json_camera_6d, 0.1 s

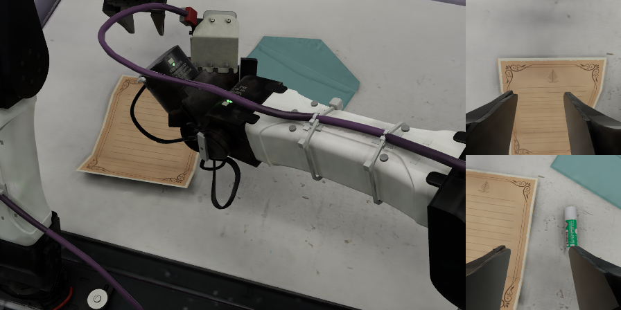R -30 -79 714, 1 -43 90, 100 3 0, 59. L -148 -225 807, 12 22 97, 99 9 -14, 46. Camera 702, 0 -52 -86
{"right": {"position": [-0.030, -0.079, 0.714], "rotation": [0.031, -0.903, -0.429, 0.999, 0.032, 0.004], "gripper": 0.059}, "left": {"position": [-0.148, -0.225, 0.807], "rotation": [0.114, -0.971, 0.209, 0.986, 0.086, -0.140], "gripper": 0.046}}

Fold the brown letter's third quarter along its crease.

{"right": {"position": [-0.050, -0.062, 0.728], "rotation": [0.032, -0.912, -0.409, 0.998, 0.049, -0.031], "gripper": 0.059}, "left": {"position": [-0.157, -0.215, 0.827], "rotation": [0.137, -0.938, 0.319, 0.989, 0.110, -0.104], "gripper": 0.046}}
